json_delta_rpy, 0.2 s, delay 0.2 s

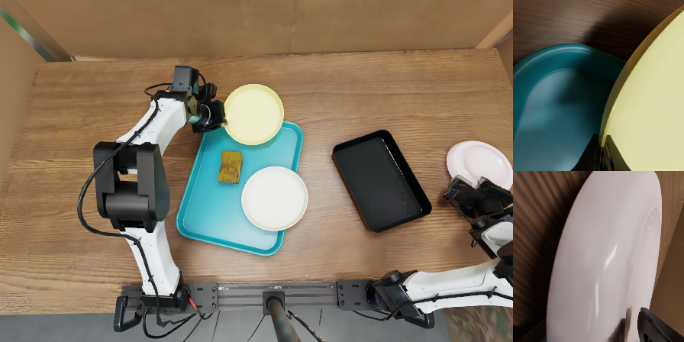R 273 -570 29, 75 -37 -55, 46 -31 83, 46. L 482 143 51, 28 -43 -86, 6 -89 46, 3. Camera 66 36 788, 33 1 -94, -2 -100 -2

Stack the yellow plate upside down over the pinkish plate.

{"right": {"position": {"x": -3.6, "y": 1.3, "z": 29.2}, "rotation": {"roll": 0.3, "pitch": 1.9, "yaw": 0.2}, "grip": 0.50}, "left": {"position": {"x": 1.0, "y": -11.2, "z": 3.8}, "rotation": {"roll": -2.3, "pitch": -2.4, "yaw": -0.1}, "grip": 0.00}}
